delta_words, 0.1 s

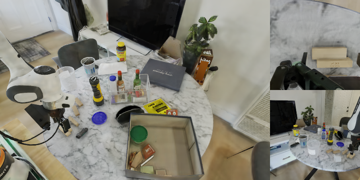R -368 692 413, -10 99 -12, -78 0 63, 88. Camera 743, 1 71 71, 100 -2 0

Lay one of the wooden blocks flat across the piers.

R down 7 away 1 ccw 1 close 1
